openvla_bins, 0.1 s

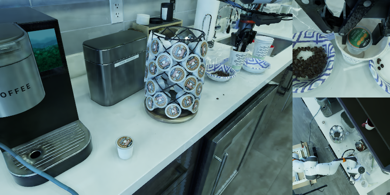R 447 -223 953, -3 84 54, 89 -22 40, 50. Camera 426, 2 -84 -54

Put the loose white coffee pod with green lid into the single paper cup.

128 128 128 128 128 128 139
